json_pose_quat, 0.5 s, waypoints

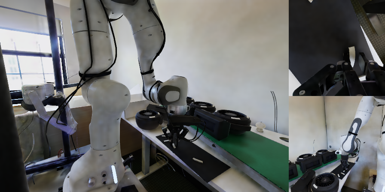R 332 -38 21, -1 1 -100, -88 47 1, 22. Camera -75 -438 381, 48 85 -20, 87 -49 1
{"arm": {"position": [0.332, -0.038, 0.021], "rotation": [0.002, 0.514, -0.858, -0.004], "gripper": 0.022}}

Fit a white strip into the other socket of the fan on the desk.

{"arm": {"position": [0.333, -0.039, 0.018], "rotation": [-0.001, 0.514, -0.858, -0.002]}}
